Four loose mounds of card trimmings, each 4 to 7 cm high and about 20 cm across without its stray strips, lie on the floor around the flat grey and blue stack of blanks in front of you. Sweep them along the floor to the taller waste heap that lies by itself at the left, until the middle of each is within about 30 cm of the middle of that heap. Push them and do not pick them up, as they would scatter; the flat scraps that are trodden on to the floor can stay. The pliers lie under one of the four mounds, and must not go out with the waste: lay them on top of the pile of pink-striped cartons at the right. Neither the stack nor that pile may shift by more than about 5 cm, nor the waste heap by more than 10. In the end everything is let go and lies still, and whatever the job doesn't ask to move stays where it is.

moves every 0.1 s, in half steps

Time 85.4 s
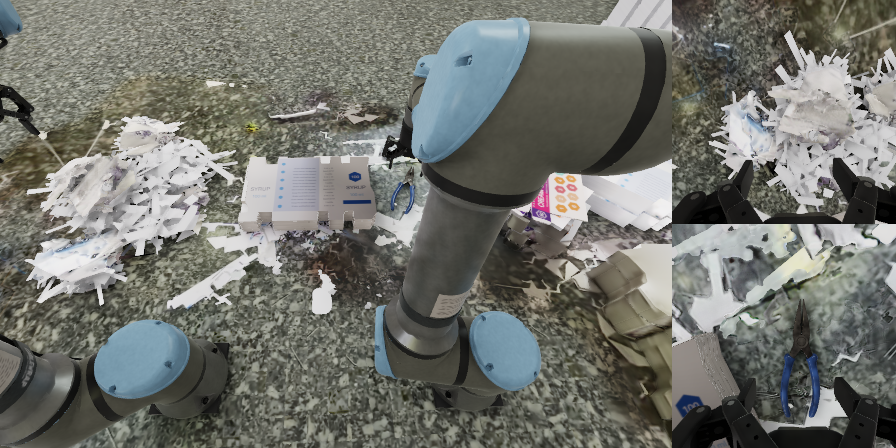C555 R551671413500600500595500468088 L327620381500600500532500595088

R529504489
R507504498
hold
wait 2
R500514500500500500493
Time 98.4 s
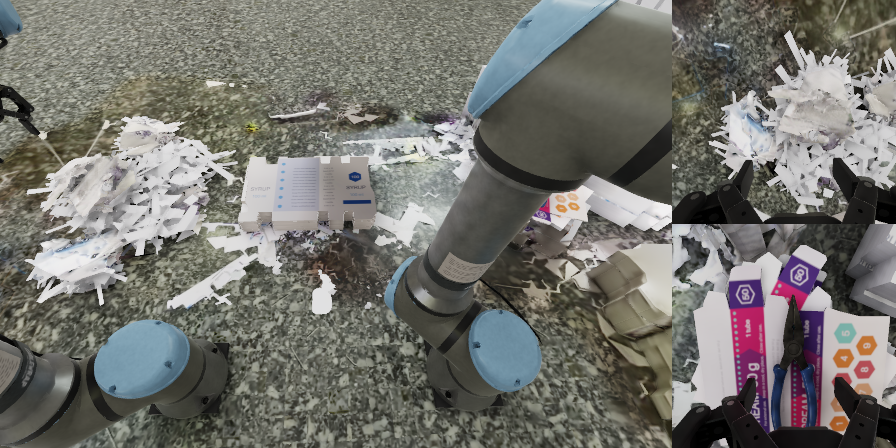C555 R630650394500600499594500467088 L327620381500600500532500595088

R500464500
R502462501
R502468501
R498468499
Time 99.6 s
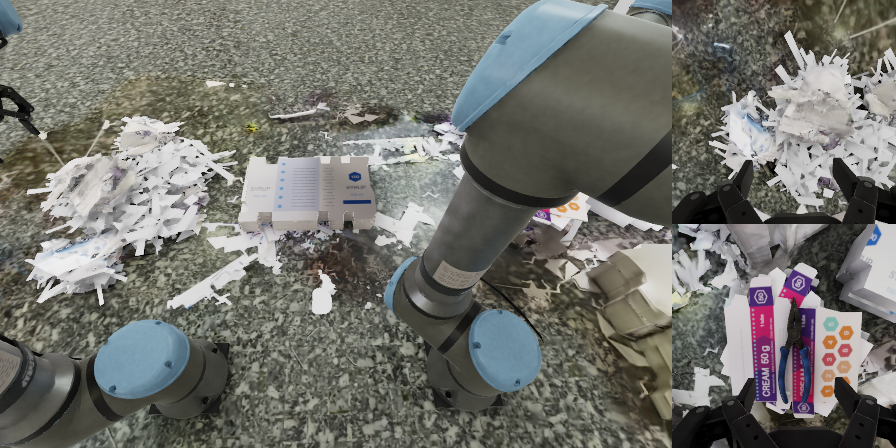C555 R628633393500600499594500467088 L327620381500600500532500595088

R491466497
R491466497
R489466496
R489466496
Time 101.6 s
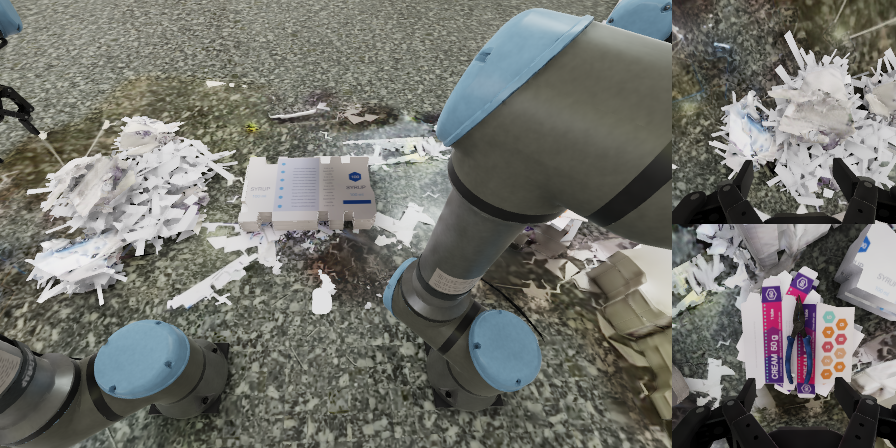C555 R624621392500600500594500467088 L327620381500600500532500595088

hold
hold
hold
hold
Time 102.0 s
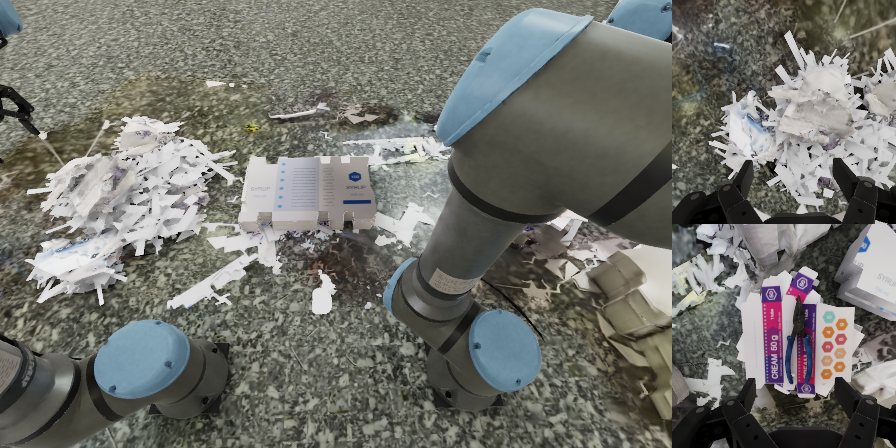C555 R624621392500600500594500467088 L327620381500600500532500595088

done
